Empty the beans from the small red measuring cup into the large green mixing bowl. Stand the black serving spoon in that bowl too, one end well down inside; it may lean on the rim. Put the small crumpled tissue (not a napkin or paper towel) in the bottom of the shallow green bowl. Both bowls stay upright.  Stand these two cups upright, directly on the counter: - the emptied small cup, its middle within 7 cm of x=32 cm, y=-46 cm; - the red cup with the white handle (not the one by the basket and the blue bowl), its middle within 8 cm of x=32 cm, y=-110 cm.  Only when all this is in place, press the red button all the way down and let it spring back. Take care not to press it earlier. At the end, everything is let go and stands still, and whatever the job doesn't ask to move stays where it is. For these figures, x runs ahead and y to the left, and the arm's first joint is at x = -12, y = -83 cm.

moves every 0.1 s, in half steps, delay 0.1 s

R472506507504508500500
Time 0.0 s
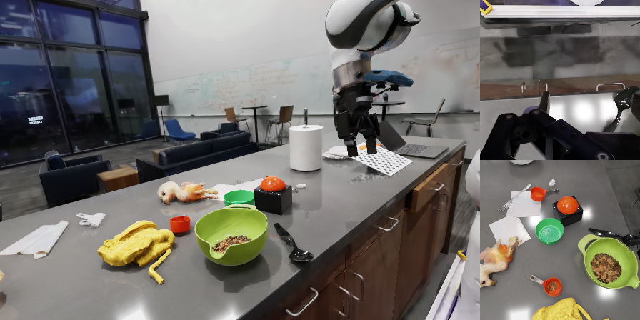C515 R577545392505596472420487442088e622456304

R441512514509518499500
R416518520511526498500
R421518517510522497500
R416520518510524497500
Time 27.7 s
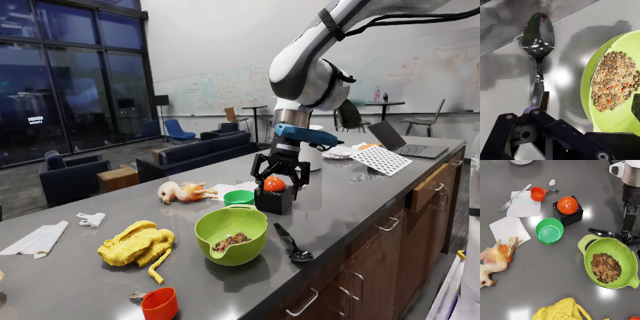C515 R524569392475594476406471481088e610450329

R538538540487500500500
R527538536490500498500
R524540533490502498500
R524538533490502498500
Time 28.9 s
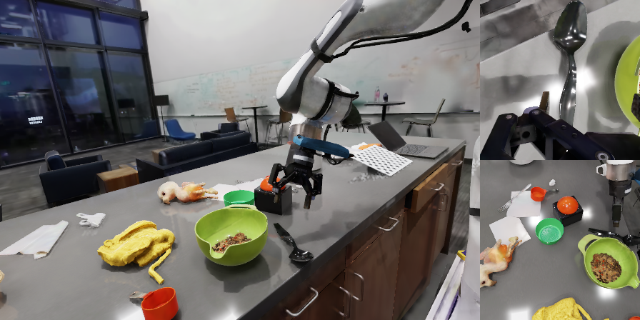C515 R534578400473589465408465482088e602450338

R509512516
R508510514
R508508514
R510508514
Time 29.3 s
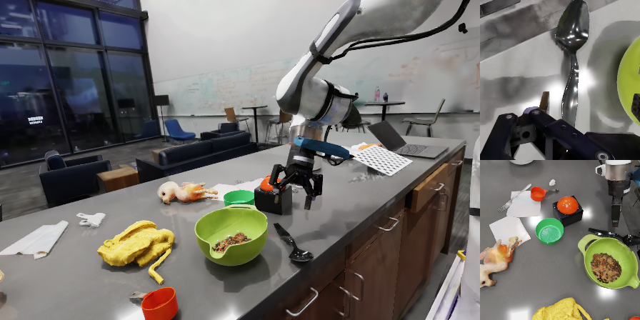C515 R534579400473589464408465483088e601451339

R508508512
R505506508
R502504505
hold
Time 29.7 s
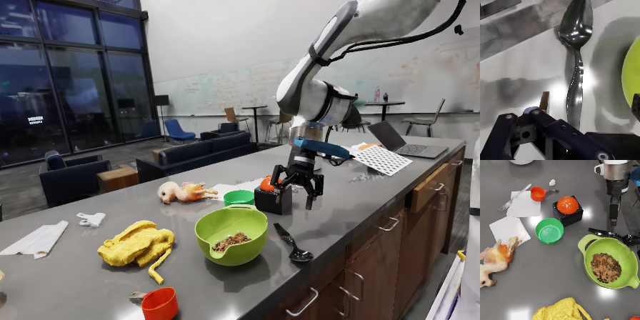C515 R536580402473589464407466484088e600451340

hold
hold
hold
hold
R495526485507498492460
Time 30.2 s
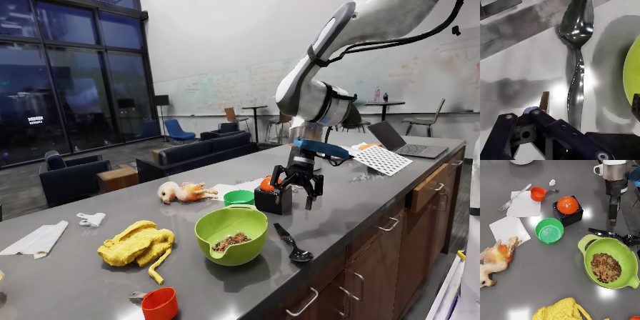C515 R536580402473589464407466484088e599451340

R491548478513496483460
R490564470515496478460
R490570470514496480466
R492564476512498485474
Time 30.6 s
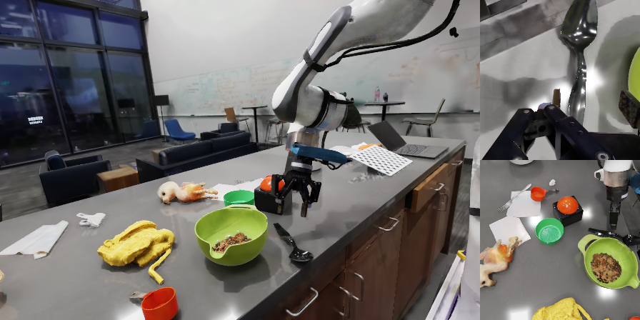C515 R534585399478591466406470482062e597451341

R497556484511498489484
R500546489509500493493
R497536492508502495500
R495530492508502497500
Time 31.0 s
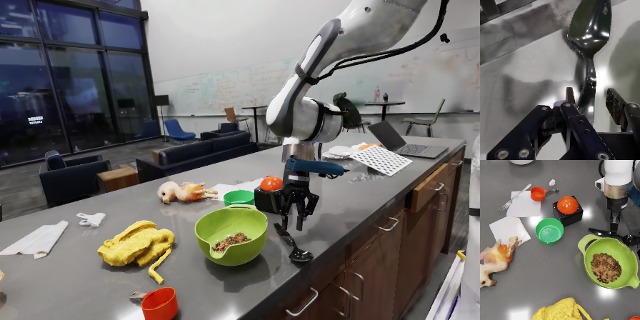C515 R534592397483593467405476480041e593452343

R491528490507502498500
R491526490505502498500
R492528488505500498500
R493524491507500498500
